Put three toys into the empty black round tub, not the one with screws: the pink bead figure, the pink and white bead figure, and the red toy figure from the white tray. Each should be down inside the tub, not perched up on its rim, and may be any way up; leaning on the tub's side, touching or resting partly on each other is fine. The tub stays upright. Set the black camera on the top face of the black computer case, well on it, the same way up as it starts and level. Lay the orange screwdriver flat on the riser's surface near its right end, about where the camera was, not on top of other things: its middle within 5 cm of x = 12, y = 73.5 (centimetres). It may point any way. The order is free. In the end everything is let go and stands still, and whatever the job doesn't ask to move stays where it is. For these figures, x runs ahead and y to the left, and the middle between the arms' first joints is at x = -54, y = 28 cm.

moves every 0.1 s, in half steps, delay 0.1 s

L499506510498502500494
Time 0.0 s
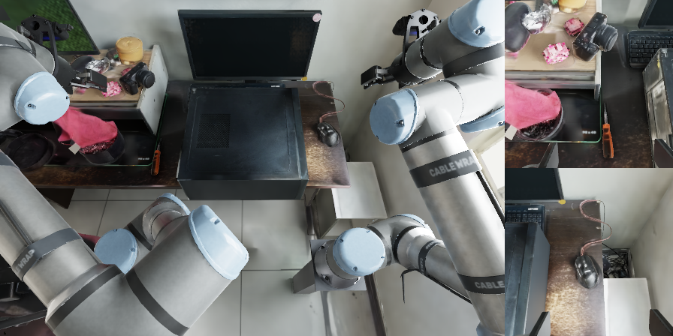C561 R586626382501587549600499500088 L393628382499587548600499503088

L498512522498502500494
L495530554492510503494
L490544581485516505490
L486566621475528508500
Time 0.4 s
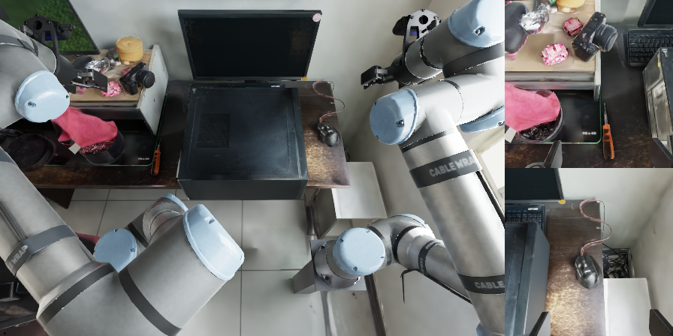C561 R586626382501587549600499500088 L393630385500588547600499501082

L483582651465540511500
L481598675454552514500
L482606691446562517500
L481612697444566517505
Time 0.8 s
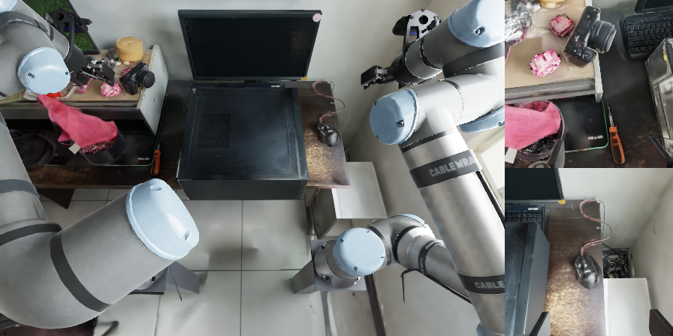C561 R586626382501587549600499500088 L391639401503594535599502486077

L483614699442566517505
L484608685450558515505
L486598669459548512505
L489578634471534509500
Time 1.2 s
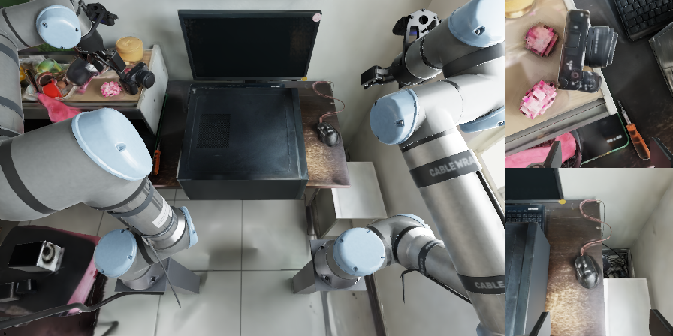C561 R586626382501587549600499500088 L388652424502599511592502460082

L490560602479524506500
L494538564487514505500
L496522538494508501500
L498512520
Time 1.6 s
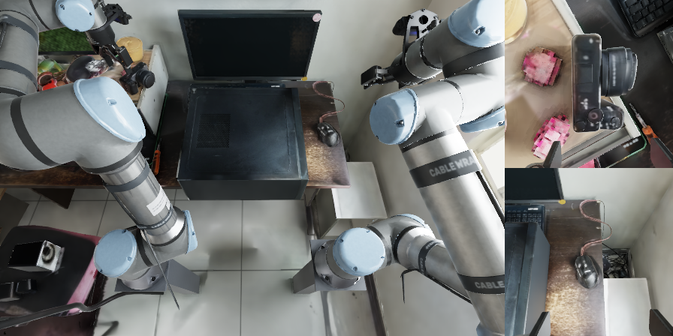C561 R586626382501587549600499500088 L387660437500600501587500450082

L499506510
L499502506
hold
hold
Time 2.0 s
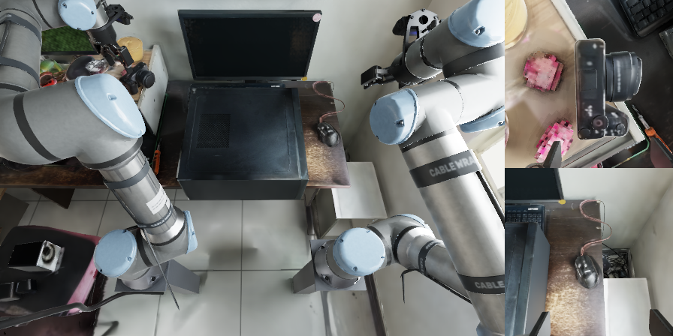C561 R586626382501587549600499500088 L387661439500600500586500449082

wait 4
L502512498500502500500
L502522498500504502500
L502550496500506502500
L504574496500508502500
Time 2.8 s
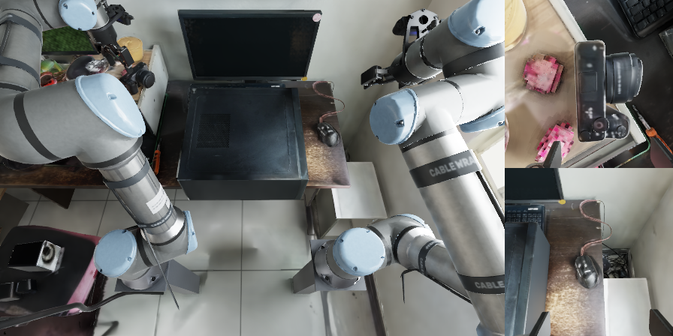C561 R586626382501587549600499500088 L387662439500600500586500448082

L502586496500506500500
L502592496
L500582496
L500570498
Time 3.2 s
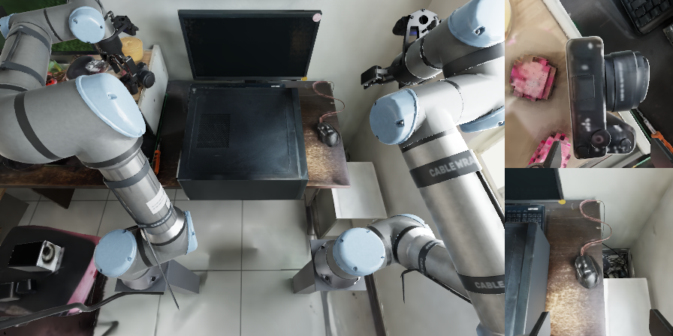C561 R586626382501587549600499500088 L388671439500600500584500446082

L500550498
L498534498
L498522498
L498514498
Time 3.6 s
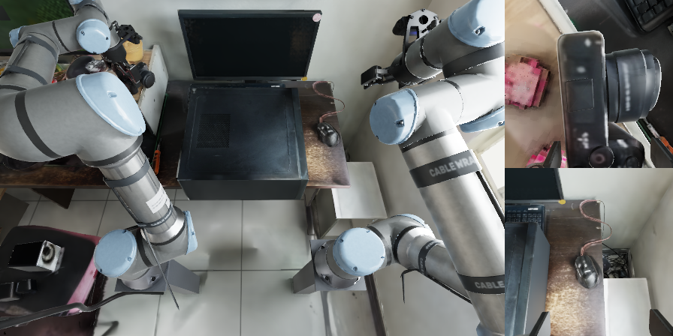C561 R586626382501587549600499500088 L388677439500600500584500446082

L498508500500500500460
L498506500500500500460
L498504500500500500460
hold
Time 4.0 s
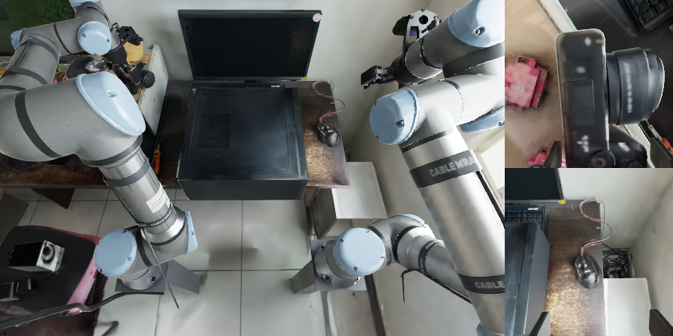C561 R586626382501587549600499500088 L388678439500600500584500445074

L500502498500500500460
L500502498500500500460
L500490498498500500460
L500478498
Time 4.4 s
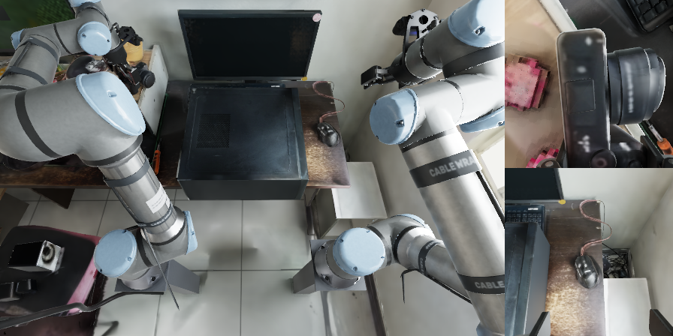C561 R586626382501587549600499500088 L388679439500600501584500445067

L507446495
L513416495
L546414482502494502490
L577420469502490502490
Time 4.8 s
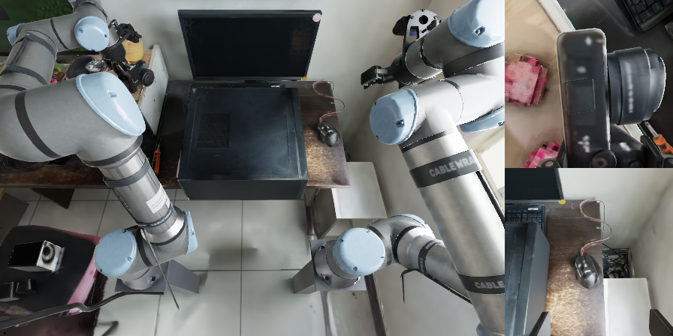C561 R586626382501587549600499500088 L388674438500600499584499445067

L621446449502478502490
L657468433502470502490
L683488419500458500490
L699500413500452500490
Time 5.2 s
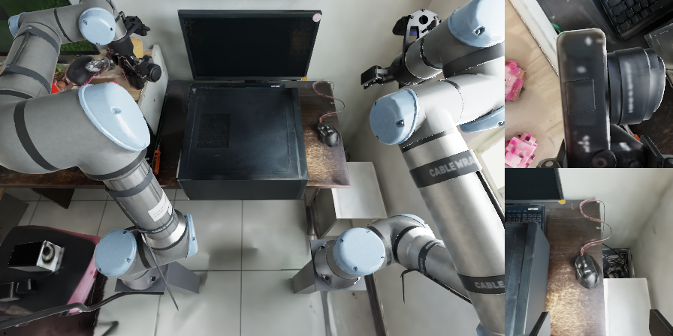C561 R586626382501587549600499500088 L401667433500600500587500451067

L706504409500446500490
L712508408500442500490
L714508406502442500490
L714510406502442500490
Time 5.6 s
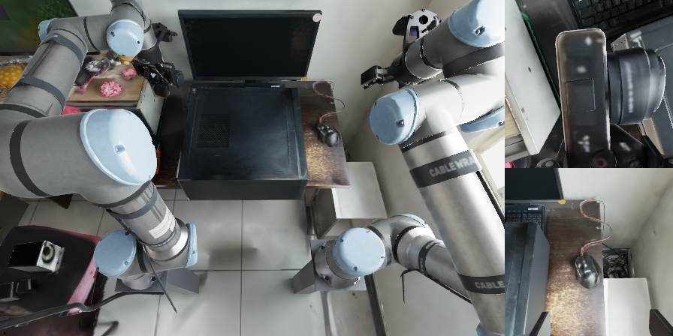C561 R586626382501587549600499500088 L426668423500600499596500471067

L710512406502448500490
L706514407502454500490
L681526419500462500490
L655536431500470500490
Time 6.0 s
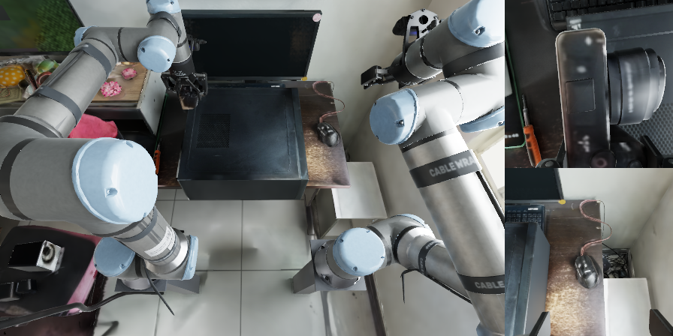C561 R586626382501587549600499500088 L451670412500600500600500492067

L609550452500480500490
L569560469500486500490
L540560482500492500490
L519554492
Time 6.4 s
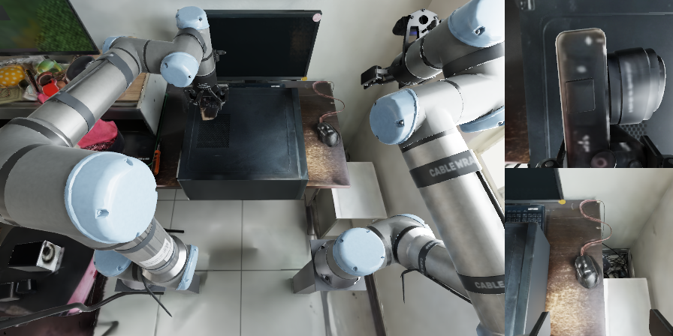C561 R586626382501587549600499500088 L466676405500600499600500502067

L511540495
L504526498
L504516498502498500521
L502508500502498500521
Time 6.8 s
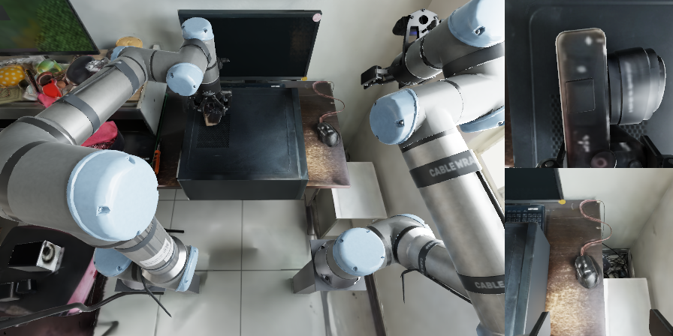C561 R586626382501587549600499500088 L467681405500600499600500503067

L502504500502500500521
L502500500500500500521
L500498500500500500515
hold
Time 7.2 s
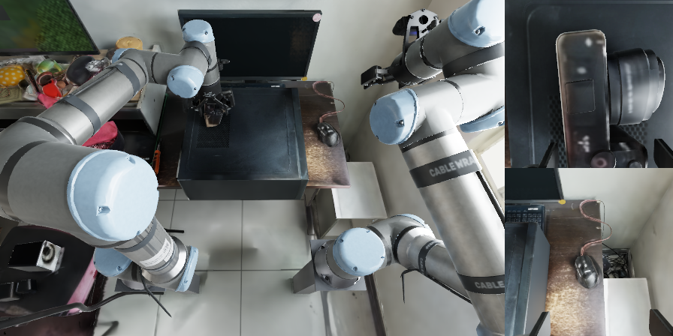C561 R586626382501587549600499500088 L467682405500600500600500503087

hold
L500488500
L500476500
L500446502
L500418502
L487396511500498500484
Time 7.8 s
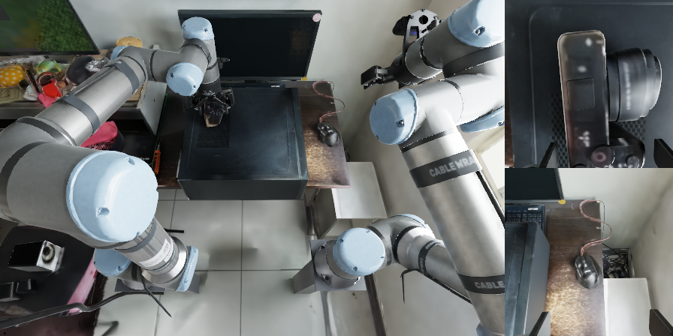C561 R586626382501587549600499500088 L467680404500600500600500503087

L474384518500498500484
L438402538502490500484
L408426557504486502490
L374456578508476503500
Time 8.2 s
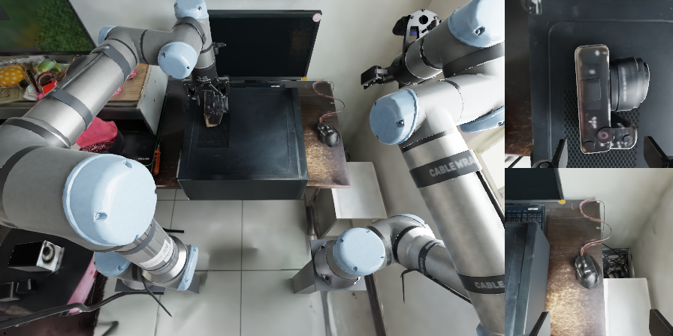C561 R586626382501587549600499500088 L464667407500600500600500505072

L348480594510468505500
L331496606512460505500
L320506613514454505500
L316510615514448505500
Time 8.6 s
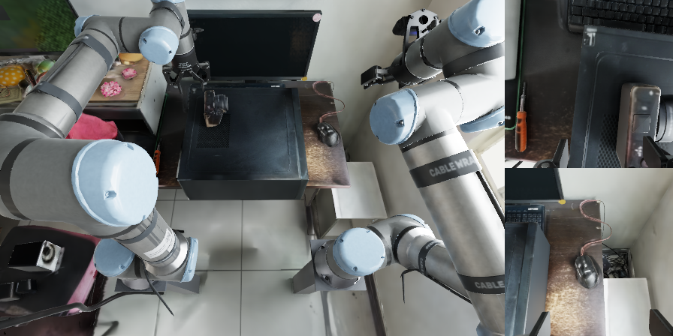C561 R586626382501587549600499500088 L448664417498600503599502517071

L314512617513444507500
L312514616515442508500
L312514616515440508500
L312514616515442508500
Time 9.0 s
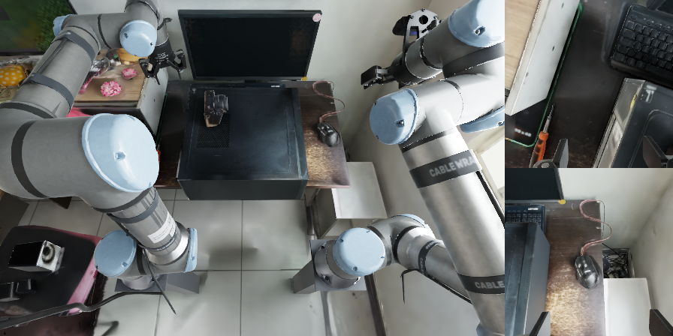C561 R586626382501587549600499500088 L426665431494599508592503539071

L312514616516444506500
L312514614514448505500
L314514613512452505500
L331514602510460505500
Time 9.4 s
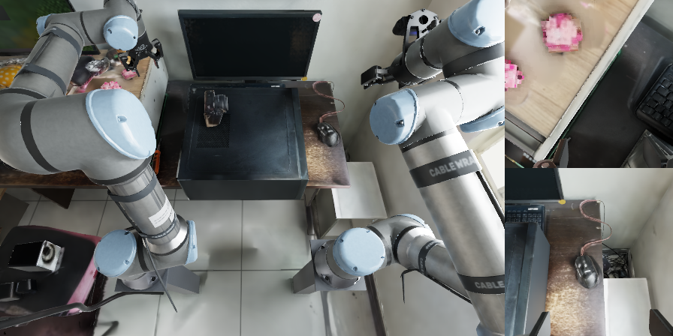C561 R586626382501587549600499500088 L404666445489599512581502559071

L348512592508468503500
L383510571506478503500
L410508554504484502500
L443506533502490500500
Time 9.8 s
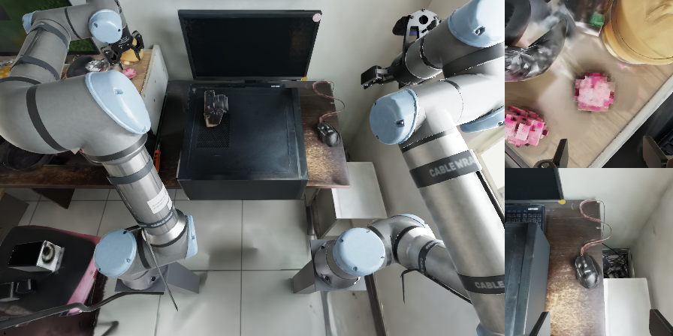C561 R586626382501587549600499500088 L385668456486598513571501570071

L466504521
L481502510
L489502505
L496500502
